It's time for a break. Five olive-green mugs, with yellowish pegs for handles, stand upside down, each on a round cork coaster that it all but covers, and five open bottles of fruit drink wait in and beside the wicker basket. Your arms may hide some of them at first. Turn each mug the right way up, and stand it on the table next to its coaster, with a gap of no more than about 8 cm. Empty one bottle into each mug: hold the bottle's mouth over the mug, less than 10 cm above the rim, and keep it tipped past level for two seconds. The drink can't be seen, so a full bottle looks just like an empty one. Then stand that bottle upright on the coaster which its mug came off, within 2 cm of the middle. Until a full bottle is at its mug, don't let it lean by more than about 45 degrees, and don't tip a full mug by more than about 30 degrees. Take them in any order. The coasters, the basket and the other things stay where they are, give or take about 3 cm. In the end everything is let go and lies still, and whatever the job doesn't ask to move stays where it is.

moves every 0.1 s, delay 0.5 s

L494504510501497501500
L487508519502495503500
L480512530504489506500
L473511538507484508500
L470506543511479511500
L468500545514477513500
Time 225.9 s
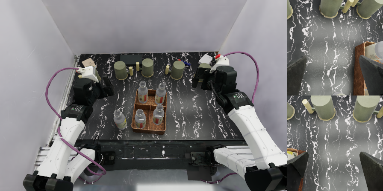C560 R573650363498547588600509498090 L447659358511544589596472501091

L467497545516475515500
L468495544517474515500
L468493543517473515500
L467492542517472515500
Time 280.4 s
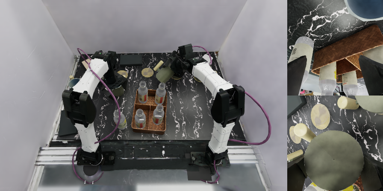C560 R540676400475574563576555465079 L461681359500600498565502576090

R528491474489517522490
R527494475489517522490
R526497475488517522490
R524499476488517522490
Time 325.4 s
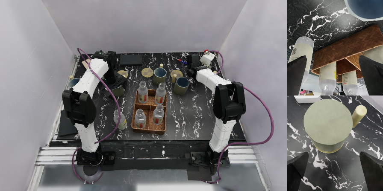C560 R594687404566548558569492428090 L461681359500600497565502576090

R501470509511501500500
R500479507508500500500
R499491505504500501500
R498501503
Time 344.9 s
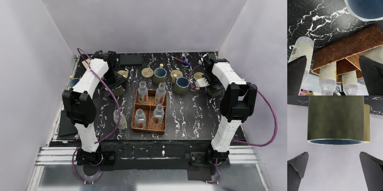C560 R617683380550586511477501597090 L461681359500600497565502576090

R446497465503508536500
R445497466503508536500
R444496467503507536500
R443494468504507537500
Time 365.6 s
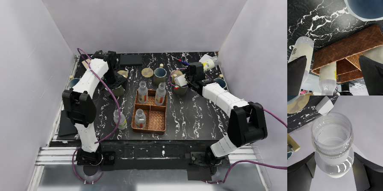C560 R579670394518557580453433558059 L461681359500600497565502576091

R499497502509528540490
R492489512507522540490
R485482522506515538490
R481479526504507536490
R481481525502502535490
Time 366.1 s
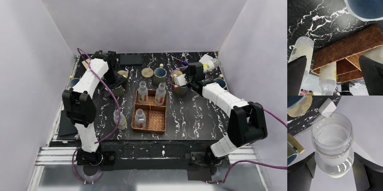C560 R579672393517559579467428561059 L461681359500600497565502576091

R485484521500500534490
R486485519499499534490
R484483519499498534490
R481481519499497534490
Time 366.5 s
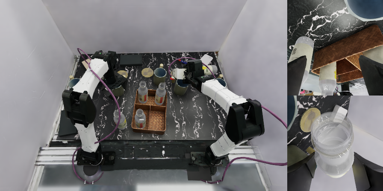C560 R575671396510561579501421561059 L461681359500600497565502576091

R481480520499497534490
R481479520499497534490
R481479520499497534490
R481479519499496534490
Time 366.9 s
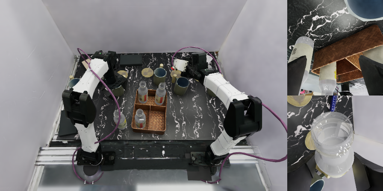C560 R572670401493563577524426563059 L461681359500600497565502576091

R481479519499496535490
R481477520499496535490
R480474523499496535490
R480471525500495535490
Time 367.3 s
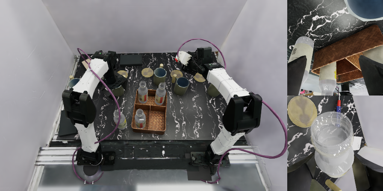C560 R568669406474561574542438566059 L461681359500600497565502576091

R480471525500494535490
R481473523500494534490
R482477522499494534490
R482480521498493534490
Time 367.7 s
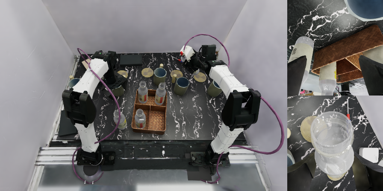C560 R565671410457557570557457570059 L461681359500600497565502576091

R485484518499493529490
R488486514501494524490
R491485511502495518490
R493483509504495515490
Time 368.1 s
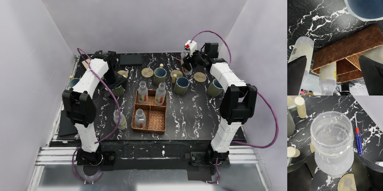C560 R562672415441547566565479573059 L461681359500600497565502576091

R495484506504496511490
R498489504504496508490
R500493502503497506490
R500496501503497505490
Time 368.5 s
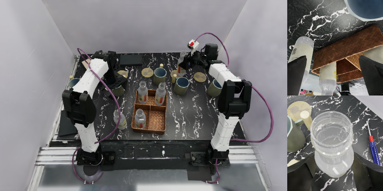C560 R559676419431537562566498575059 L461681359500600497565502576091

R501501500501498504490
R501504500501498504490
R502503500501498504490
R501499500501498504490
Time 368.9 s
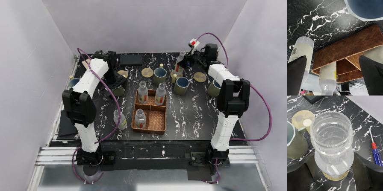C560 R557674420427531561565500576059 L461681359500600497565502576091

R501496500501498504490
R502493500501498503490
R501492500502498503490
R501493500501498503490
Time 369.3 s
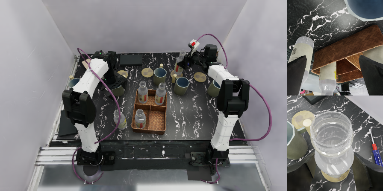C560 R557677420427531561564500576059 L461681359500600497565502576091

R501493500501499503490
R501495500
R500496501
R500498500
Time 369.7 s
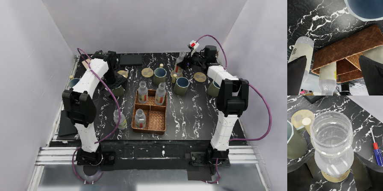C560 R557677420427530561564501577059 L461681359500600497565502576091

hold
hold
hold
R500505501
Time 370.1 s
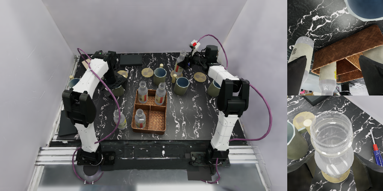C560 R557676420426528561564502577059 L461681359500600497565502576091

R500509501
R500513501
R500516500
R500515499
R500514499
R500512500
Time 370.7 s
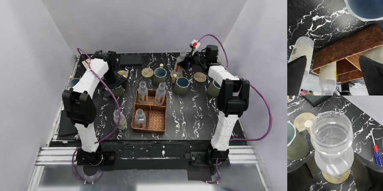C560 R557675421425527561563502577059 L461681359500600497565502576091

R500512500
R500511500
R500510500500500500532
R500507500500500500532
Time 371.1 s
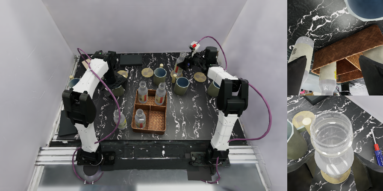C560 R557679420425527560563502577059 L461681359500600497565502576091

R500505500500500500530
R500508498
R500510497496501499500
R500511497496501499500
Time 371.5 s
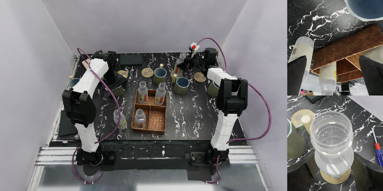C560 R557681421425527561563502577059 L461681359500600497565502576091

R500510497496501499500
R500510497496501499500
R501509498497501499500
R501506499
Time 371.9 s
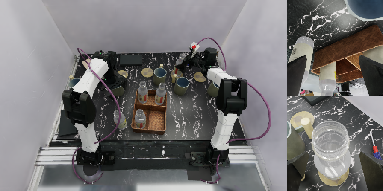C560 R557679421425525561563499578090 L461681359500600497565502576091

R501504500
R500502501
hold
hold
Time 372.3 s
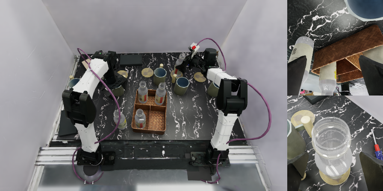C560 R557681420425526560563501578090 L461681359500600497565502576091

hold
hold
hold
hold
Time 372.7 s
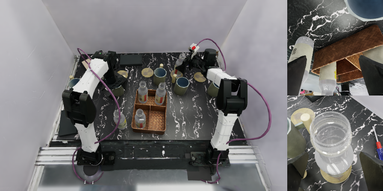C560 R558682420425528561564502577090 L461681359500600497565502576091

R507491495
R514484489
R521476482
R528464476
R527449471503499501500
R523440468506499501500
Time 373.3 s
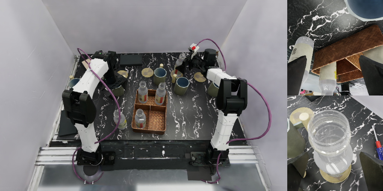C560 R558682420426528561564502577090 L461681359500600497565502576091

R509447460506501500500
R498461454504503500500
R490474450503506500500
R489478455503509499500
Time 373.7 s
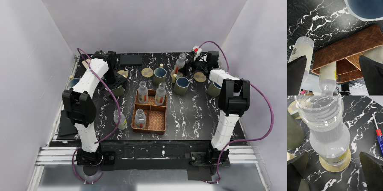C560 R566683416428532562566505575090 L461681359500600497565502576091

R486478460505510499500
R484475463507511499500
R484475465507511500500
R485477466507512500500
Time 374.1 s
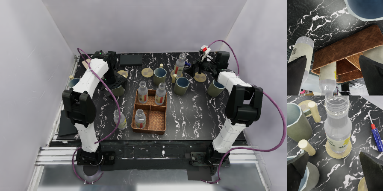C560 R569675403430532564569505573090 L461681359500600497565502576091

R485478468507513501500
R484481467507513501500
R483483467506513502500
R483483469506513502500
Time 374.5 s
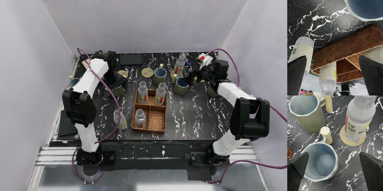C560 R563675388436535569574504567090 L461681359500600497565502576091

R483484470507514502500
R483485471506514503500
R482487471506515503500
R483487472506516504500
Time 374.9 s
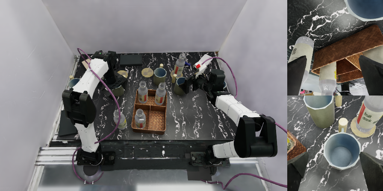C560 R557675375443536574579501561090 L461681359500600497565502576091

R483490473506516504500
R483492473505517504500
R484493476505518505500
R486492480505518505500
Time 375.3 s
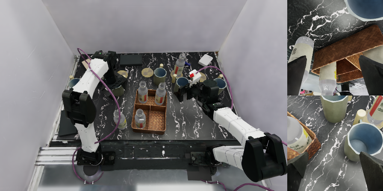C560 R549675363448535578583499555090 L461681359500600497565502576091

R494492488504516506500
R497490494504516506500
R497490497504515507500
R494491497504513507500
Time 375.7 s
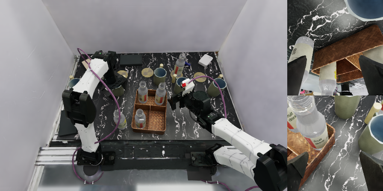C560 R539676352454534582587497550090 L461681359500600497565502576091

R492492496504510506500
R495491500504510506500
R496489503505509507500
R495489506504508507500
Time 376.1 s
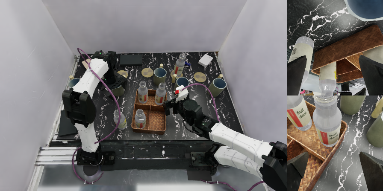C560 R535677347462533586591496541090 L461681359500600497565502576091

R493489507504507508500
R491489507504507508500
R491485507505506508500
R492482507505505509500
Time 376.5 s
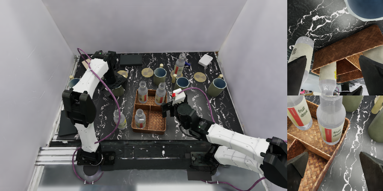C560 R532679344466533588593495537090 L461681359500600497565502576091

R494479507505504509500
R495477507505504509500
R495478506505503509500
R495479506505503509500
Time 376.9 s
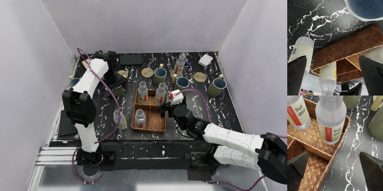C560 R531682344470534589594494534090 L461681359500600497565502576091

R494480505505503508500
R495482504504502506500
R496487503503501504500
R499493502
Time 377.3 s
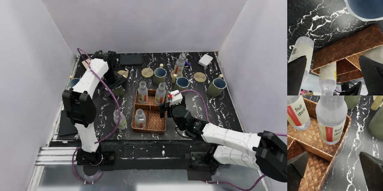C560 R531682345471533590594494533090 L461681359500600497565502576091

hold
hold
hold
R501501499
